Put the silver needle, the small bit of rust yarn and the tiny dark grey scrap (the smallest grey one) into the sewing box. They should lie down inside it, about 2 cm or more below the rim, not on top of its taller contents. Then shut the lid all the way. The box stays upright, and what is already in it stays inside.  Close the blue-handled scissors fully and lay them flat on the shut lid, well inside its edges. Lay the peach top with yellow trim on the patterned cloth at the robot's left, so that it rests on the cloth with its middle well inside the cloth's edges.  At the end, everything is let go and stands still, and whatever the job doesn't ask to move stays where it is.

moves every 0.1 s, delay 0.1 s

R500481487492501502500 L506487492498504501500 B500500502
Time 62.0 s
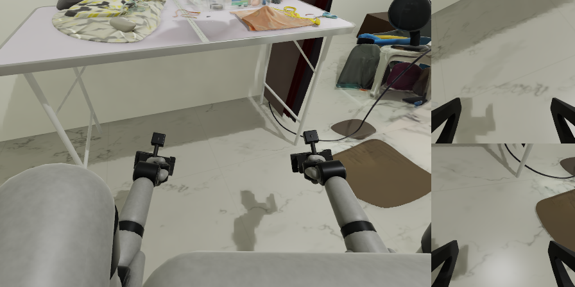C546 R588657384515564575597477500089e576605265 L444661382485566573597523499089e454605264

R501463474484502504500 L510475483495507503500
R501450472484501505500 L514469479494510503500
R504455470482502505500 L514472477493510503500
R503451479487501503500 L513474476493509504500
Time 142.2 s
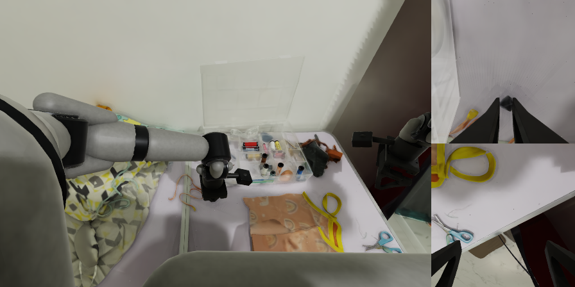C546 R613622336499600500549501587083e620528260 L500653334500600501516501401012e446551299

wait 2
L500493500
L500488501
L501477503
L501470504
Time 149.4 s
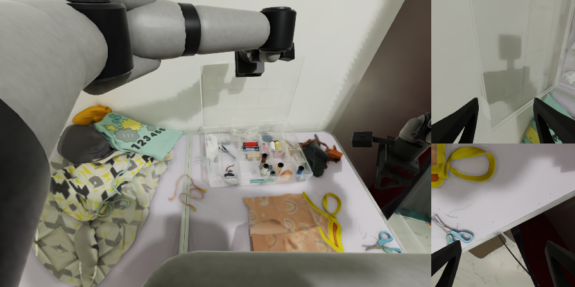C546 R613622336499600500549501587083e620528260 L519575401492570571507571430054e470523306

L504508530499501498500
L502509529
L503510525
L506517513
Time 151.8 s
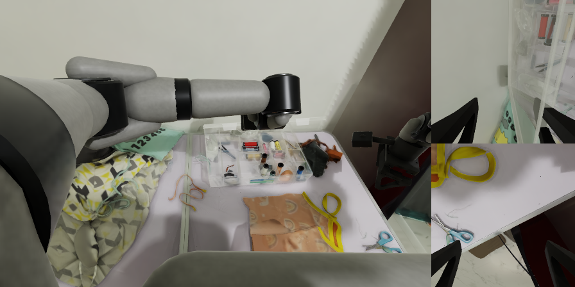C546 R613622336499600500549501587083e620528260 L524597372494571571508571430054e460545306

L502522482
L502524484
L502524484
L502522486
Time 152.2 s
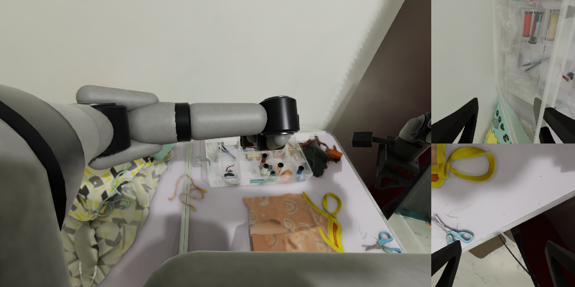C546 R613622336499600500549501587083e620528260 L524607365493571570508571430054e459554305

L503525486
L503526488
L503520489
L502524489
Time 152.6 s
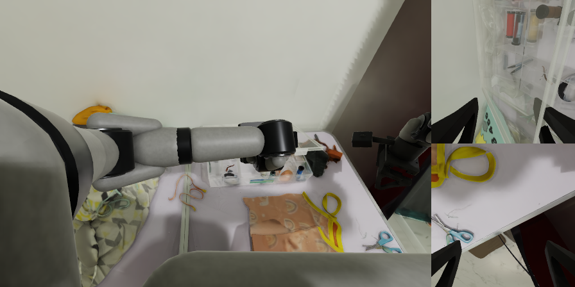C546 R613622336499600500549501587083e620528260 L525618358494572569508569428054e459564302

L502524493e502525490
L503527491e502527488
L504530486
L504521489
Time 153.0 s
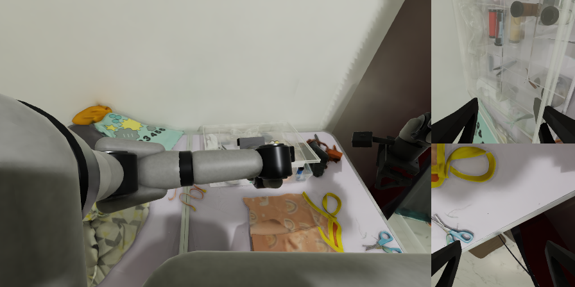C546 R613622336499600500549501587083e620528260 L524628356493572569508570429054e459572298

L504515492
L505511492
L505509491
L505504491
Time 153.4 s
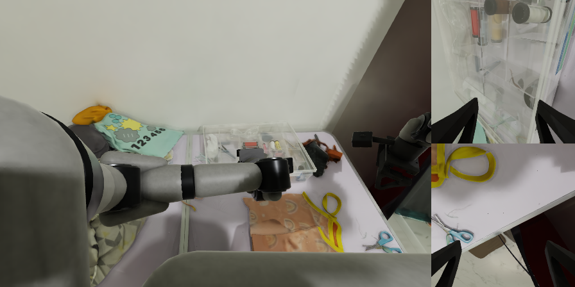C546 R613622336499600500549501587083e620528260 L524632353493572570508570429054e460577296

L504500491e500509493
L503499492e500506495
L503500491
L502499491
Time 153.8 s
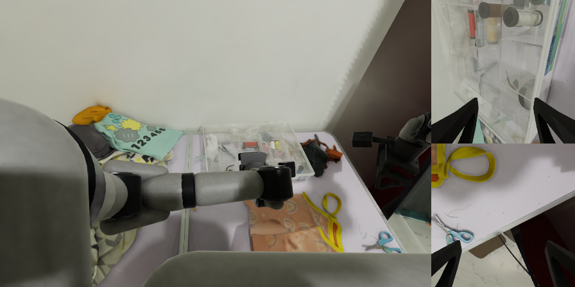C546 R613622336499600500549501587083e620528260 L525633351493571571508571430054e460579294

L502498491
L502498494
L502498497
L501499498
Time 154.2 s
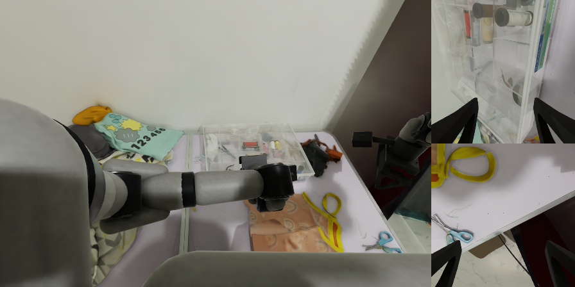C546 R613622336499600500549501587083e620528260 L526633348494571570508570429054e460579295

hold
hold
L501499499
hold
hold
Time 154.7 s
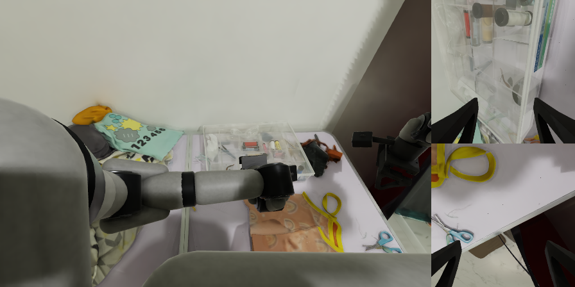C546 R613622336499600500549501587083e620528260 L526633348494571570508570429054e460578295

L507493487494502500500
L513486475488503500500
R500498500 L513481479490503500500
R497497501 L515480480490502501500
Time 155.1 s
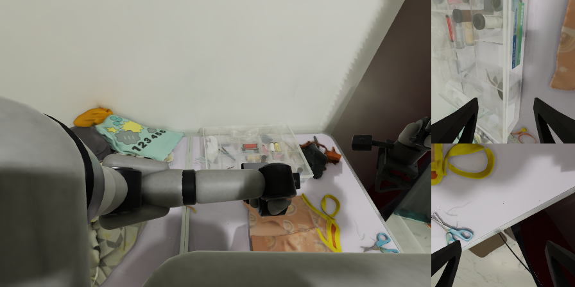C546 R615622336500600499550501587083e622526261 L530632342496579562506562422054e462573296

R498498501 L516485471486503501500
L512488477490502501500
R499503500 L513492479490502500500
R499505500 L514500471485503500500
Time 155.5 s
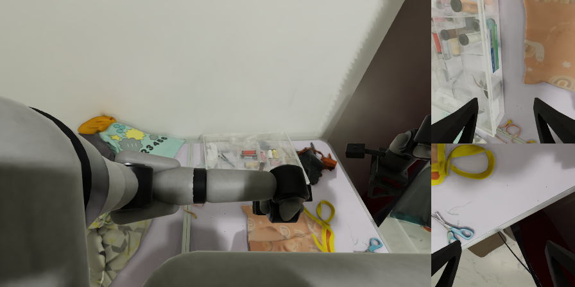C546 R612630330500600499550501587083e619532257 L533637326498587549502549413054e463573292

R500507500 L510502478489503501500
R501507499 L510503483490502501500
R500505500 L512507475486502501500
R500502501 L512505478488503500500
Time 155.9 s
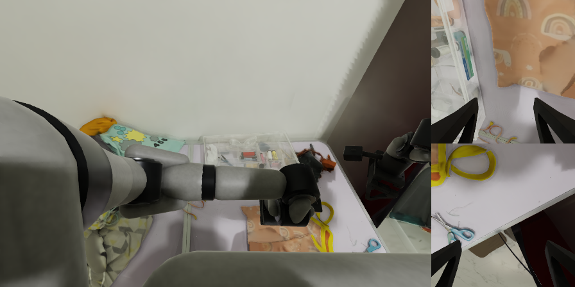C546 R611633330499600499550501587083e619533258 L538641314500595530498530405054e468571294

L512505480490503500500
L512506480489502500500e510498502
L514506477488502499500
L510502488494501499500
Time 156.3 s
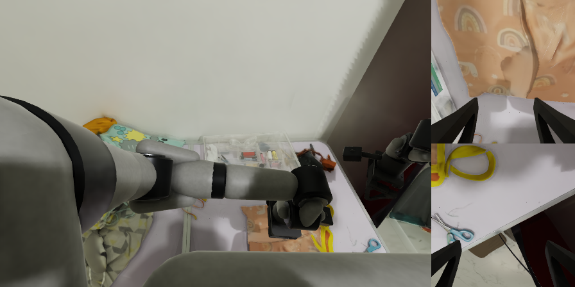C546 R611633330499600499549501587083e619534258 L541643306499599517494517402054e471570295

L507503491495501499500
L507504489494501499500
L507503488494501500500
L507502491495501499500
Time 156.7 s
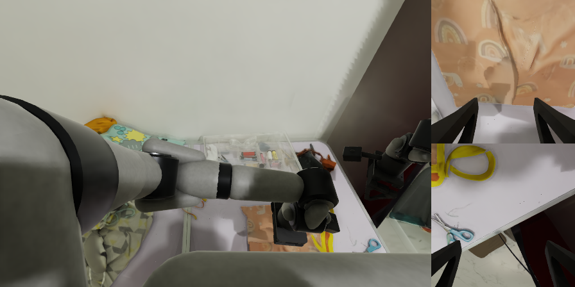C546 R611633330499600499549501587083e619534258 L544644301500600509492509401054e473570295

L506502492496501499500
L505502493496501500500e506490505
L505501493496501500500e508488505
L506500497498500499500
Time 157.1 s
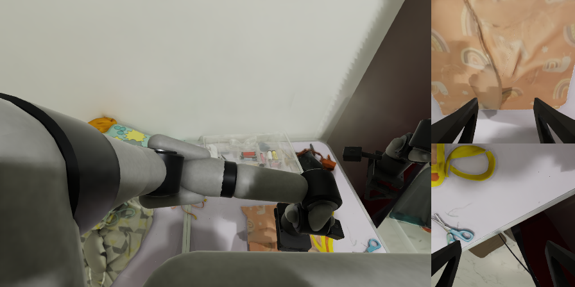C546 R611633330499600499549501587083e619534258 L546645296500600501490501401054e476568296

L505500498498500499500
L504501498e504494503
L503500499
L502499502
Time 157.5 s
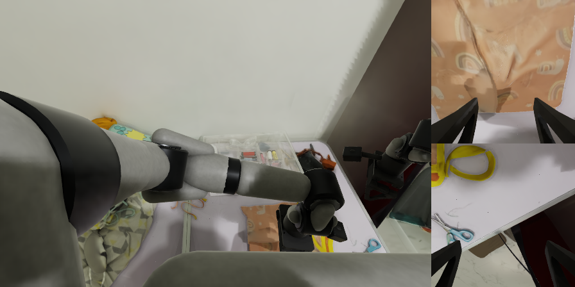C546 R611633330500600499549501587083e619534258 L546646295500600499489499401054e477566297

L502500502
L503500501
L502500501
hold
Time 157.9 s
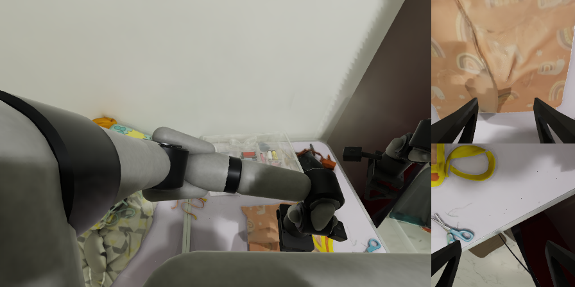C546 R611633330500600499549501587083e619534258 L547646296500600500490500401054e477565297

hold
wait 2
L499510502500501500500
L497519502500502500500
L495515501
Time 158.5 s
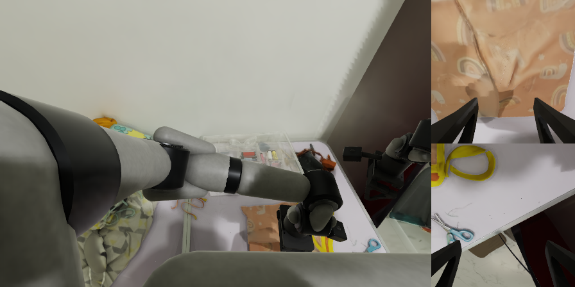C546 R611633330500600499549501587083e619534258 L546650296501600500489500401054e478565297

L498511501
L501511501500502499500e506492502
L498511500e506491502
L498507502
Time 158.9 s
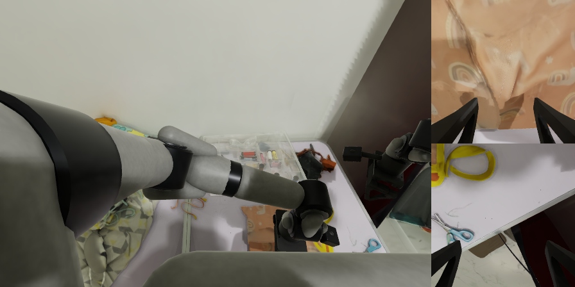C546 R611633330500600499549501587083e619534258 L546655296501600500487500401054e479564297

L501506501
L501506498
L500507497
L500507498
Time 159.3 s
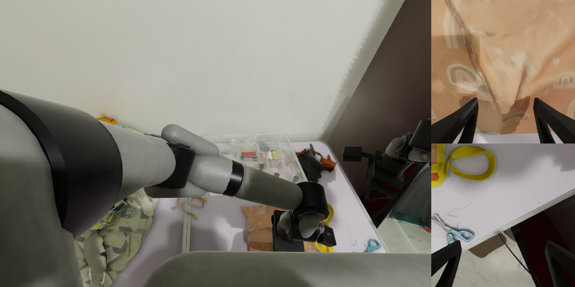C546 R611633330500600499549501587083e619534258 L546658297501600500487501401054e480564297

L500507498
L500505498
L500503498499501501460
L499502498500501501460
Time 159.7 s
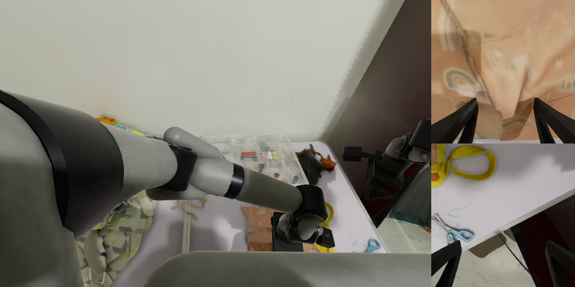C546 R611633330500600499549501587083e619534258 L546659297501600500487500401041e481565296

L498501499500500500460
L498501498500500500467
L497502498500500501467
L497502499500500501467
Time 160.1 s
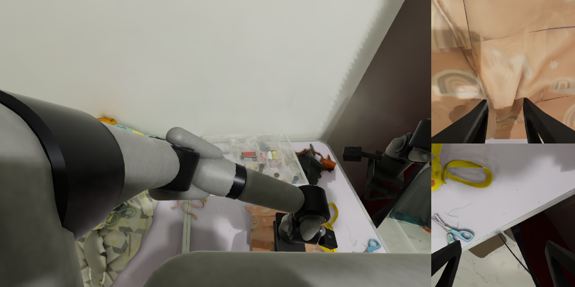C546 R611633330500600499549501587083e619534258 L547659296502600500486500401034e481565296

L498501498
L497501499
L497501499
L497501499
L497501499
L497501499
L497501499
L497501499
L496493499
L495485498
L494480500500500502490
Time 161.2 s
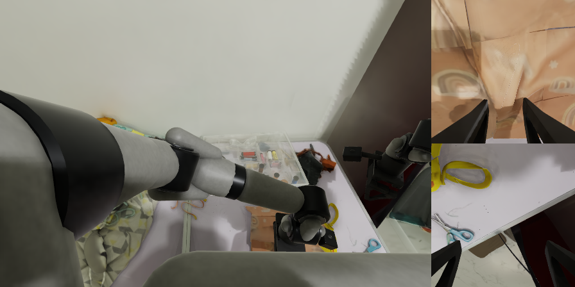C546 R611633330500600499549501587083e619534258 L547658296501600500486500401031e481564297

L495479502500500502471
L499485503500500501471
L499493502500500501471
L498497501
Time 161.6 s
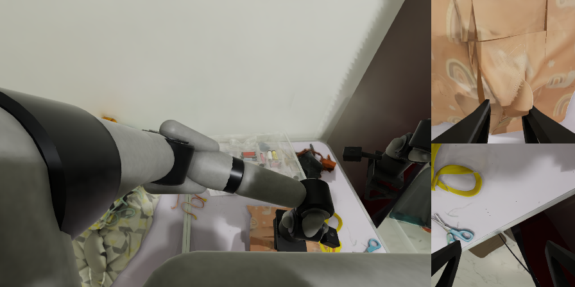C546 R611633330500600499549501587083e619534258 L545653296500600500485499401029e479562298

L499497501
L499497501
L499497501
L500497501
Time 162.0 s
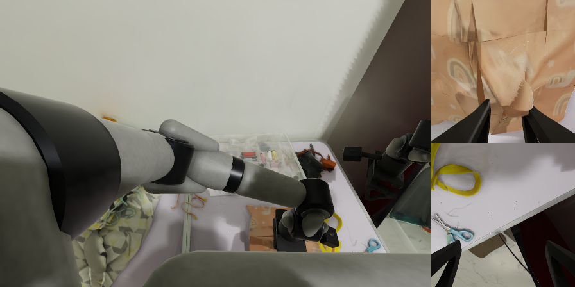C546 R611633330500600499549501587083e619534258 L545653296499600500485500401029e479562298

L501498500
hold
hold
hold
L501487500
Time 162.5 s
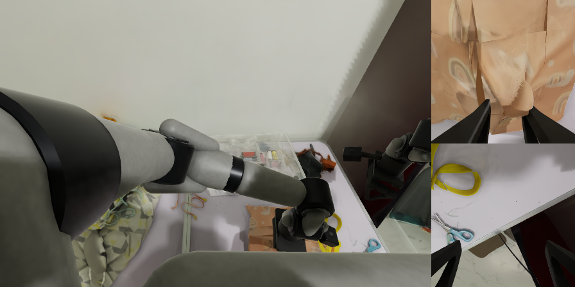C546 R611633330500600499549501587083e619534258 L545653296499600500486500401029e479561298

L501476500500500499490
L502470502
L498473503
L498473503501499500490
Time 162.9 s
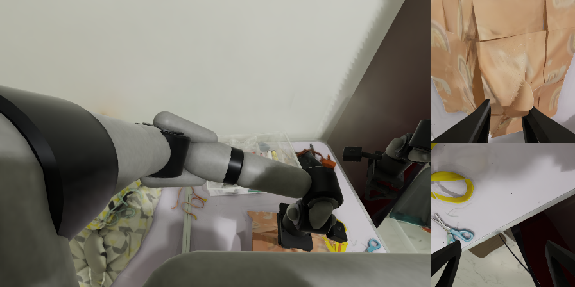C546 R611633330500600499549501587083e619534258 L546643295500600499486499401029e478559299

L500472502e497480505
L500484501e500482504
L501494504
L502500501
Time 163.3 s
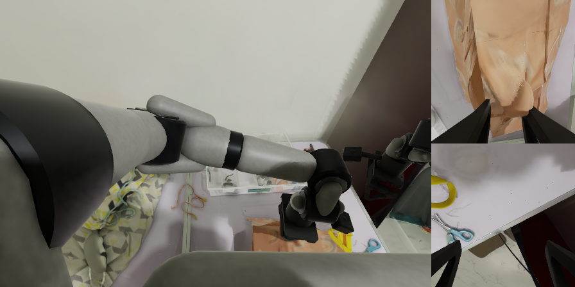C546 R611633330500600499549501587083e619534258 L545635296499600499487499401029e477553301

hold
hold
hold
hold
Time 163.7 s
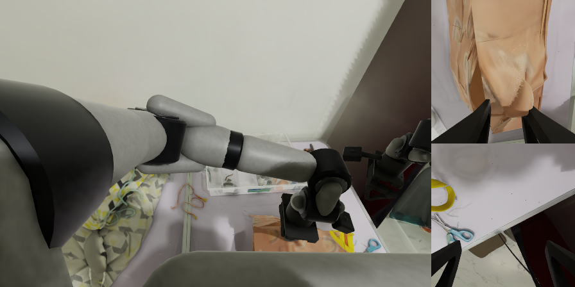C546 R611633330500600499549501587083e619534258 L546635296500600499487499401029e477553301

hold
hold
hold
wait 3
L483484506
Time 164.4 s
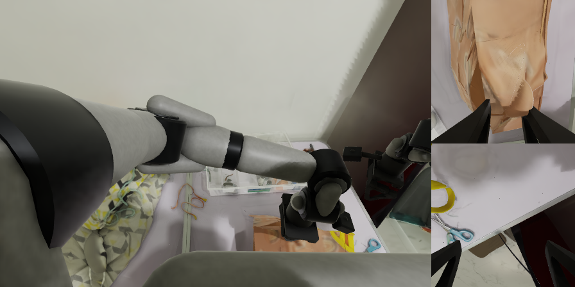C546 R611633330500600499549501587083e619534258 L546635296500600499487499401029e474551301

L467469513
L456463520
L458461524e463435494
L456464523e464432487
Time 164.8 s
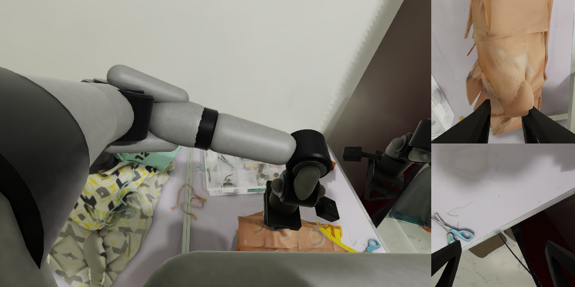C546 R611633330500600499549501587083e619534258 L532623301502600499486499401029e463537300

L452466524
L455477519
L462483517
L466485514
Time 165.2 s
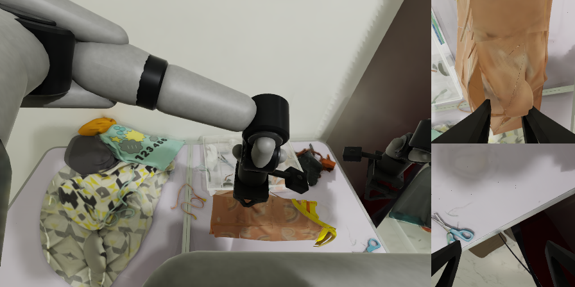C546 R611633330500600499549501587083e619534258 L515613309501600500486500401029e451518293

L478490509
L477492510
L473493510
L463492514
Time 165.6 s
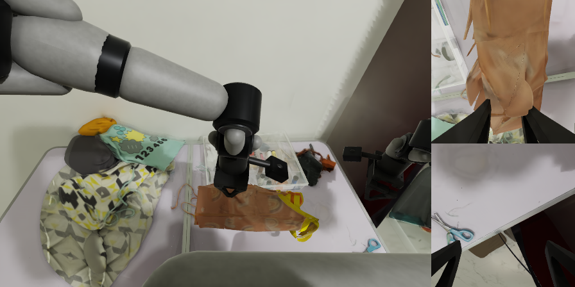C546 R611633330500600499550501587083e619534258 L507610312501600500485500401029e445511288

L476493511
L478494510
L472494512
L463493516
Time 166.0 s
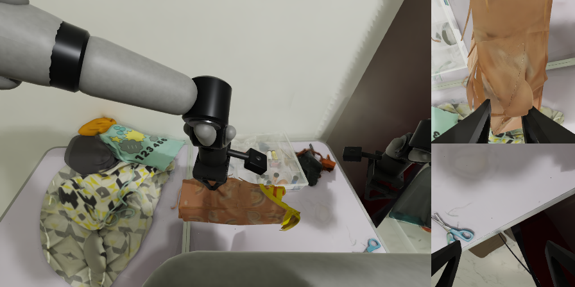C546 R611633330500600499550501587083e619534258 L496609316501600499484499401029e439506280

L474494513e486496485
L477494511e487498486
L471495512
L466493515
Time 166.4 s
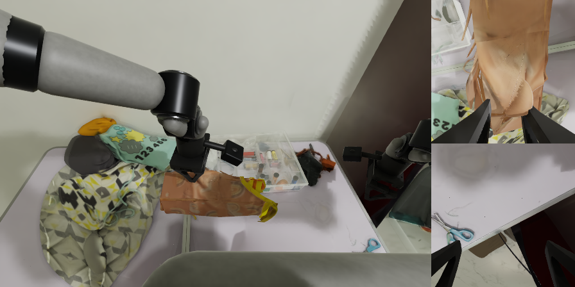C546 R611633330500600499549501587083e619534258 L485607321501600499484499401028e434504274

L474494512
L476495509
L472495511500500499490
L463494515
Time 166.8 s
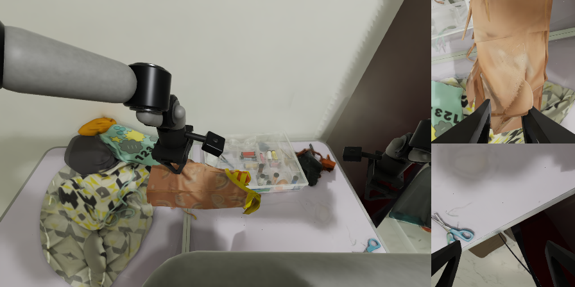C546 R611633330500600499550501587083e619534258 L475606326502600500484500401028e431503269

L472495511
L476495509
L472494511
L464494515
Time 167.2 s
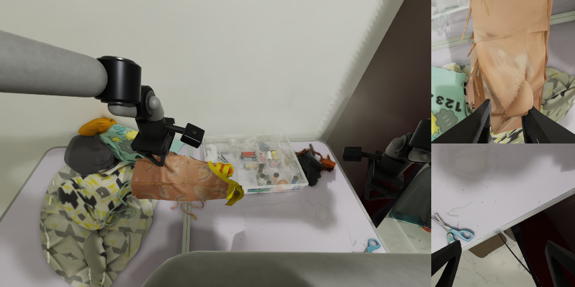C546 R611633330500600499549501587083e619534258 L465604330502600500485500401028e429503265

L474496510
L476497507
L472498508
L463498511
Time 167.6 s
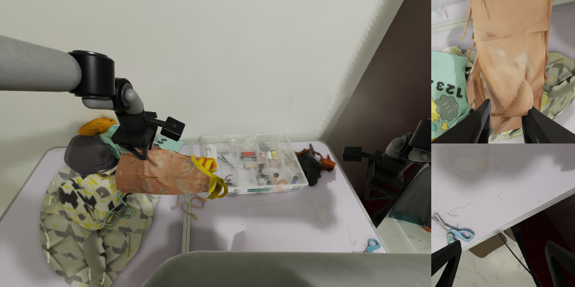C546 R611633330500600499549501587083e619534258 L452604334501600500484500401028e427503263

L474497508
L477499506
L472500507
L464501509
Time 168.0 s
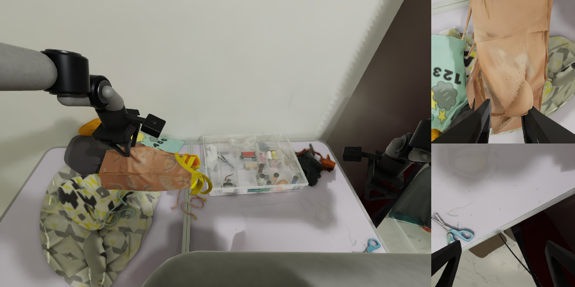C546 R611633330500600499549501587083e619534258 L441604337502600500485500401028e425505262

L462502506e491509497
L465504504e491510497
L465506502
L464507500
